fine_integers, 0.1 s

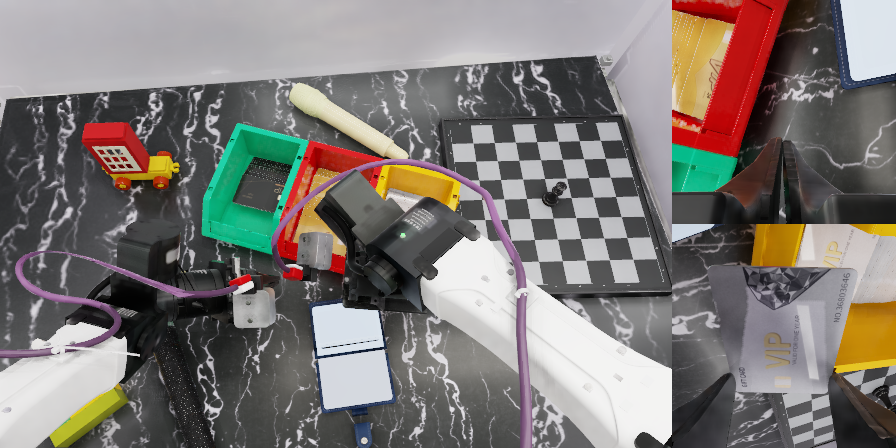R 339 -116 112, 27 -3 -96, 95 -15 27, 53. L 355 72 66, 19 -87 -45, -91 1 -41, 0. Camera 133 -8 753, 40 -2 -91, -7 -100 -1
33924,-11573,11239,22274,19040,2742,5284,35503,7185,6584,14318,-18710,13126,0

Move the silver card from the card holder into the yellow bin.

36471,-12674,11672,22872,17773,2949,4228,35743,7271,6750,13709,-19771,14031,0
